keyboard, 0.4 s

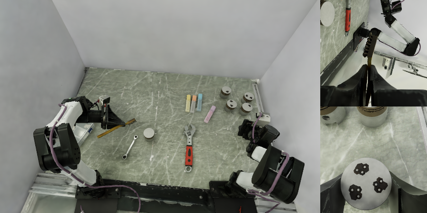R 460 862 407, 16 46 88, 98 3 -19, 55. L -169 711 360, 96 26 13, 24 -96 17, 6. Camera 901, 0 85 53, 100 0 0

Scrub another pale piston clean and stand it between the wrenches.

R> a65 r13 s13 i1 q19 x41 L> x6
